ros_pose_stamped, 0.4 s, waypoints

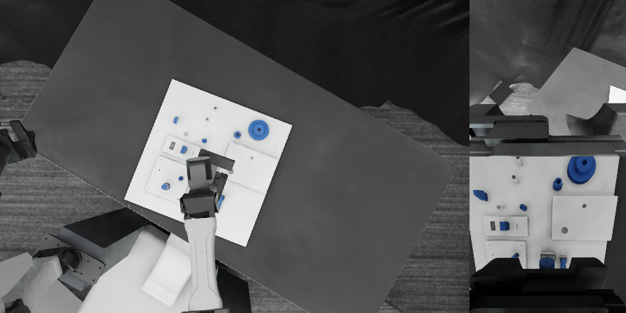R 349 -12 67, 19 5 -98, 14 -99 -2, 29. L 274 451 221, 60 44 -67, 57 -82 -3, 74. Camera 442 -57 1194, 4 2 -100, 47 -88 0
right_pose: {position: {x: 0.3492, y: -0.0118, z: 0.0667}, orientation: {x: -0.993, y: -0.068, z: -0.096, w: 0.019}}
right_gripper: {position: 0.0294}
left_pose: {position: {x: 0.2745, y: 0.4514, z: 0.2213}, orientation: {x: -0.875, y: -0.266, z: -0.382, w: 0.132}}
left_gripper: {position: 0.0739}

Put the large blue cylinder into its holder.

right_pose: {position: {x: 0.3473, y: -0.0135, z: 0.0617}, orientation: {x: -0.994, y: -0.060, z: -0.091, w: 0.012}}
right_gripper: {position: 0.0163}
left_pose: {position: {x: 0.2747, y: 0.4505, z: 0.2211}, orientation: {x: -0.875, y: -0.266, z: -0.381, w: 0.132}}
